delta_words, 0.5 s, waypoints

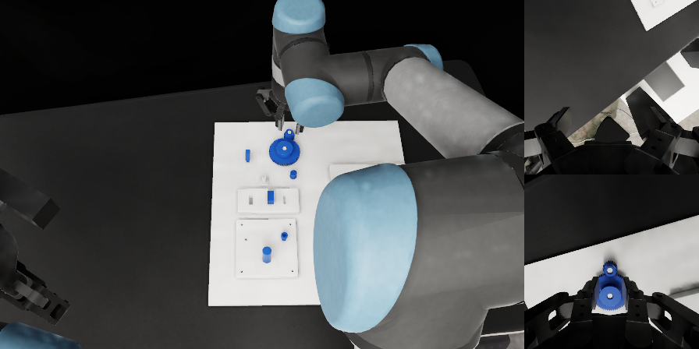R 54 830 565, 0 100 0, 96 0 -26, 28. L -270 584 164, 2 100 1, 86 -1 -50, 85. Camera 900, 0 88 48, 100 0 0

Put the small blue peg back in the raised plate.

R left 15 down 5 near 188 ccw 5 open 1
